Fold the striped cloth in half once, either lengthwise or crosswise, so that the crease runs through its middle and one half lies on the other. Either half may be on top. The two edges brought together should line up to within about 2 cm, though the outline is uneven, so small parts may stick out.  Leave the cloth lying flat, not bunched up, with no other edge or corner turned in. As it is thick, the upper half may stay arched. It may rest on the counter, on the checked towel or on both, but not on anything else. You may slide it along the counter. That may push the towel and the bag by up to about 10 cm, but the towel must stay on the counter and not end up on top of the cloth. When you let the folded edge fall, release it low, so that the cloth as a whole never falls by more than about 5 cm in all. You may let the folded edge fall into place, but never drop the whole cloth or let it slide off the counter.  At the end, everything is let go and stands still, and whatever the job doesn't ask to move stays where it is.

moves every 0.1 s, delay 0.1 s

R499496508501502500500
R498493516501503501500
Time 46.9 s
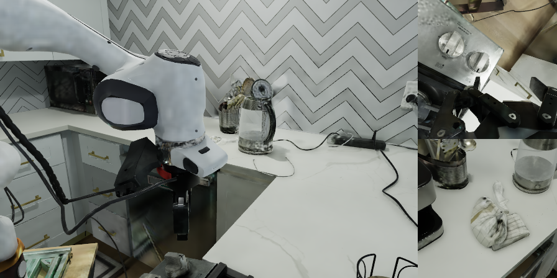C518 R486592379498598518495482598084e375483370

R496482539503507502500
R493472561504511503500
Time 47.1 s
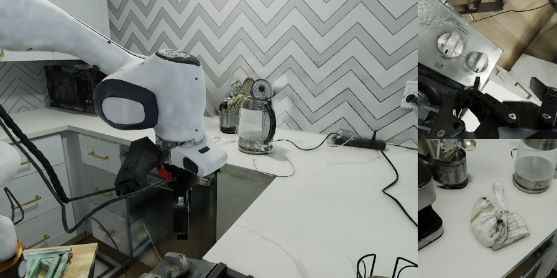C518 R486592384498598519498481598084e375483371

R490463579506514504500
R488458587507516505500
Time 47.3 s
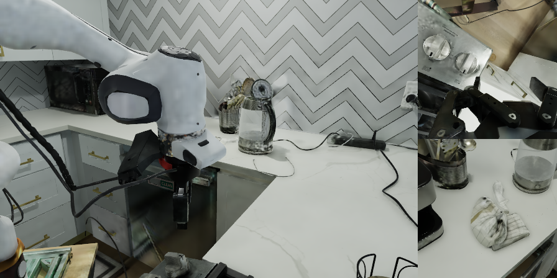C518 R485587396498598521505479598084e373483371

R486461590507517505500
R485465590507518506500
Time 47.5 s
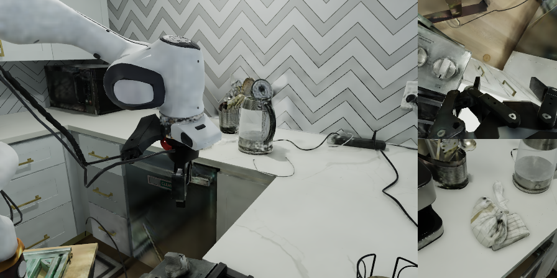C518 R484583406498597524511477597084e372483372

R485474590507519506495
R485481591507519507495
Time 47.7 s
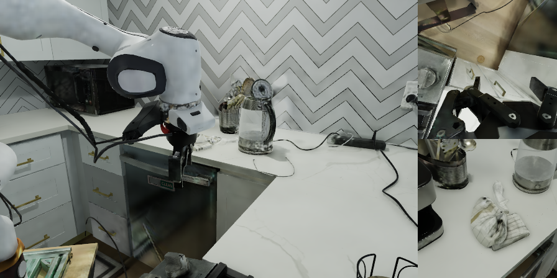C518 R481578423497596528522473594081e371483373

R487489592507519507492
R490494593508520506500
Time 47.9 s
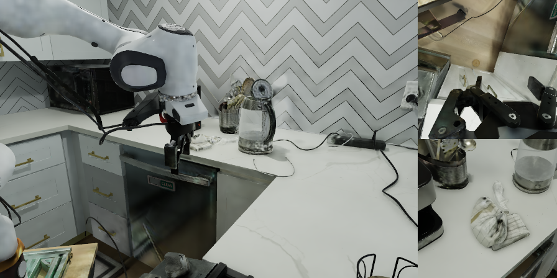C518 R478577436497595531531471591076e371483374

R493499594508520506493
R494502595508520507500
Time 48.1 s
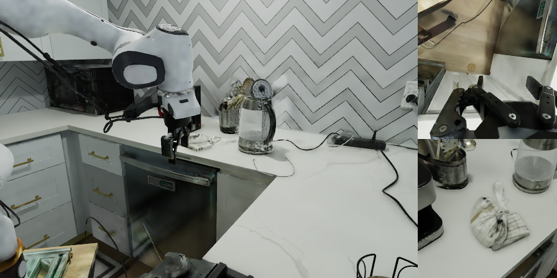C518 R476576450498594535540468586072e373483376

R495503596507520507493
R496502597507520507500
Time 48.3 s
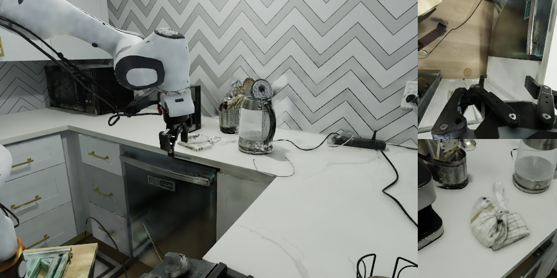C518 R474577460499593537547467582070e375483378

R496502599508519507494
R496501600508519507500
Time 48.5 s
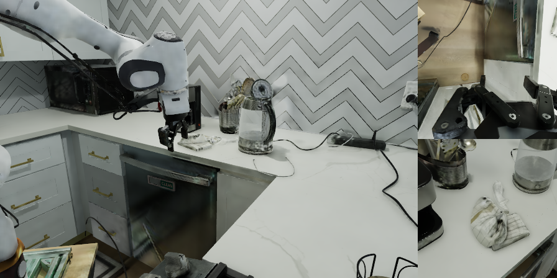C518 R472577477501591541556466575065e380483382

R496502600509519508492
R496502600509520508500
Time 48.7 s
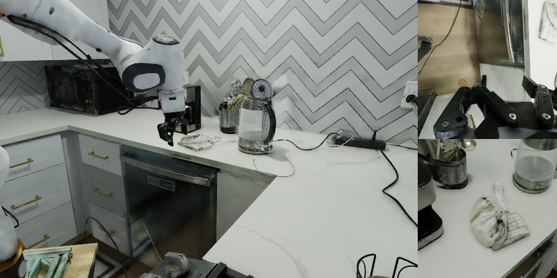C518 R471577488502590543562465570063e384483385

R496502600509520508493
R496503600508519508500
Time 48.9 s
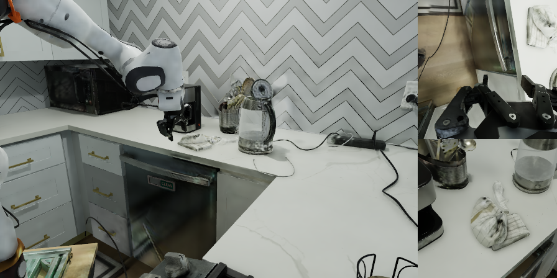C518 R468578505504588548571464560057e391484390

R497504601507519507494
R497505602507519507500
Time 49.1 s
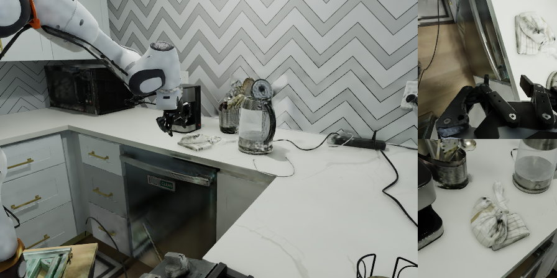C518 R467578515505587549576464555055e396486394

R498510601508519507495
R498515601508519508500
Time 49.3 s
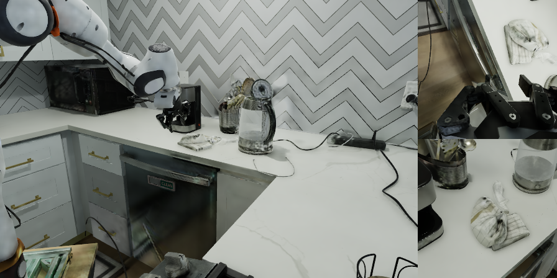C518 R465578529508585552581464546052e402489400

R499522596508518507500
R501527592507517507500
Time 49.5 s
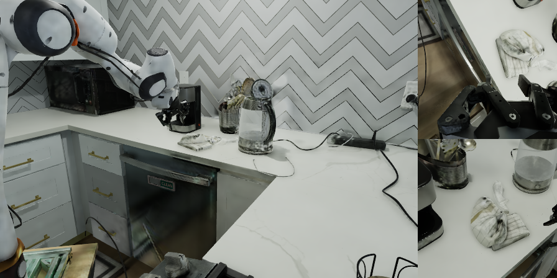C518 R463582545510583554587466536050e408495409

R503527581506515505500
R504524571505513504500
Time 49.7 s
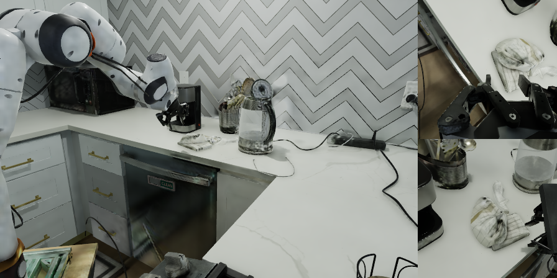C518 R461585553511582556590468531050e410499415

R506517554504510502500
R507510540503508501500
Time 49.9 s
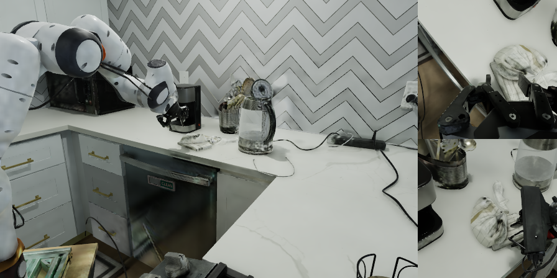C518 R461589563512582557592469525050e412505423

R508503525502506501500
R508499515502504500500
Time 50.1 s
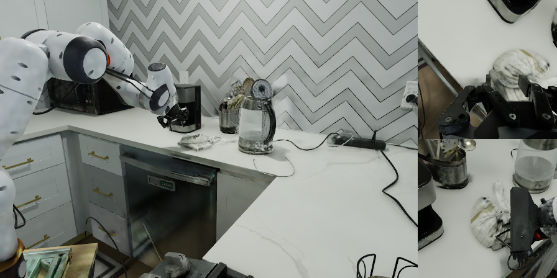C518 R461590566512581557593470523050e412508425

R507498509501503500500
R505499506
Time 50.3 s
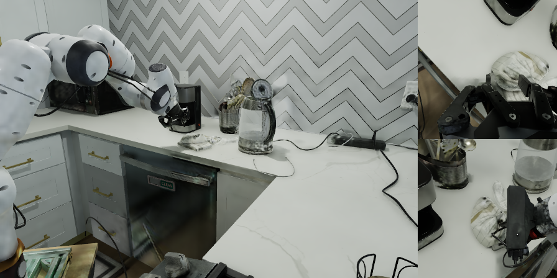C518 R462590567513581558593470522050e412508425

R503499505
R503500504
